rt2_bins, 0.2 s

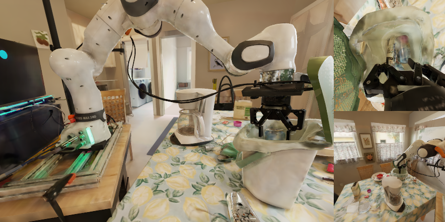R 671 -271 185, 1 -14 -99, -49 86 -12, 71. Camera 268 -629 407, 12 96 -27, 99 -14 -4

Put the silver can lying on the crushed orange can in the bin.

0 128 134 146 128 127 128 32
